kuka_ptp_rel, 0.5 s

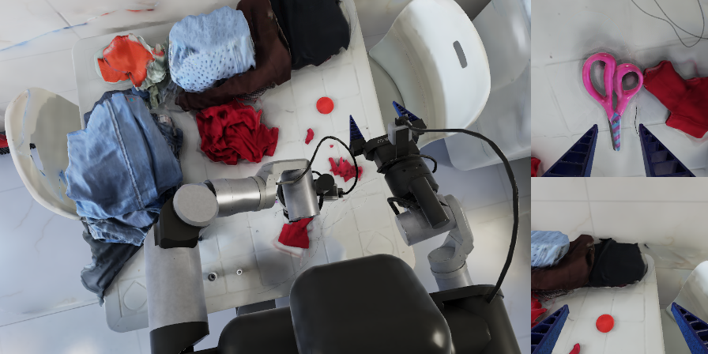R joints 11 -20 5 -134 -10 41 -80, 434 -233 252, 94 12 -31, 13 -99 -1, 103. L joints -83 18 -99 -81 74 60 97, 290 -22 37, 0 -3 -100, -99 13 0, 44. Camera 186 63 1248, 15 -3 -99, -19 -98 0

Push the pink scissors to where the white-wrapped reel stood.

L: PTP_REL {A1 0.32, A2 -2.86, A3 0.10, A4 4.39, A5 0.89, A6 1.43, A7 3.04}
L: GRIP(44.5)
